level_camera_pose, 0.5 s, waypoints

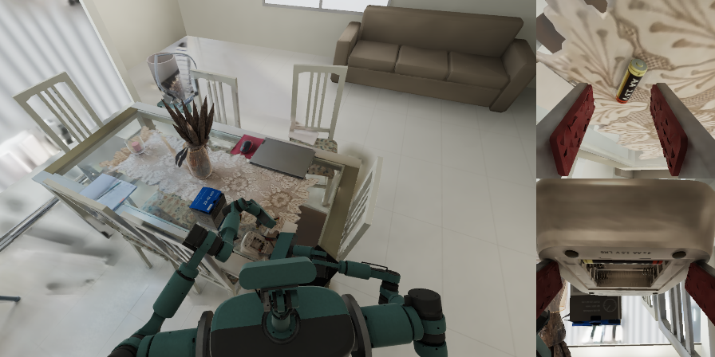R -51 1078 497, -83 44 33, -37 0 -93, 71. L -24 1075 643, 39 89 26, -62 4 79, 31. Camera 1130, -2 76 65, 100 3 0
R487769374417544533463500407071 L494769411539589526438504579031

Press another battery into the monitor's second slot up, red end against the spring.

R487769374417544533463501407071 L496773414542587527446500584031
